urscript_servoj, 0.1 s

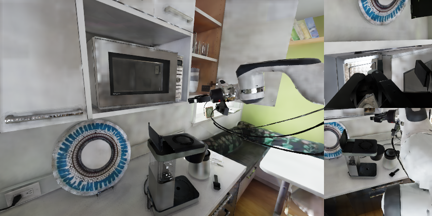R joints -55 -15 42 -109 89 114 -91, 648 111 539, 60 76 -25, -78 63 5, 52. Camera 137 613 647, 83 -52 -21, -53 -85 3
servoj([-0.9633, -0.2651, 0.7316, -1.9075, 1.5577, 1.9838, -1.5936])
rq_move(103)

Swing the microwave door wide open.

servoj([-0.9615, -0.1227, 0.7844, -1.7470, 1.4850, 1.9710, -1.6099])
